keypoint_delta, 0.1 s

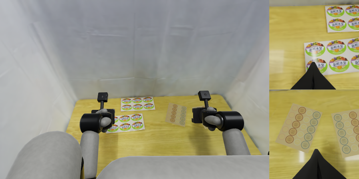R 303 567 385, 0 77 64, 100 0 0, 0. L -147 569 383, 0 76 65, 100 0 1, 0. Base. Camera 703, -1 71 70, 100 1 0

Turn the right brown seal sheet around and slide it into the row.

R500500500500501500500501500 L500500500 B510502500
